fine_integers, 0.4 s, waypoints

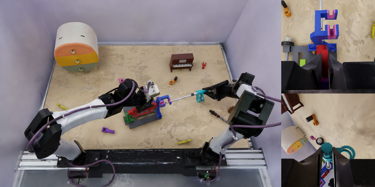R 344 -351 88, 56 45 -69, -67 -23 -70, 18. L 230 -44 165, 27 -82 -50, -95 -32 0, 12. Camera -162 13 966, 49 -1 -87, -1 -100 0
34407,-35131,8774,-19866,12629,-3233,1799,22990,-4425,16511,18703,-13456,10832,1204

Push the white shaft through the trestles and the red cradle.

34409,-35104,8802,-19932,12557,-3144,0,23389,-4825,14461,18534,-13463,10903,0
